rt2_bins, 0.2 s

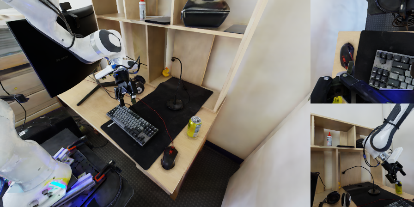R 390 -94 221, -38 -53 -76, -9 84 -54, 88. Camera 94 -467 628, 61 44 -65, 58 -81 -1

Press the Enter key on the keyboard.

0 128 128 128 128 128 128 0
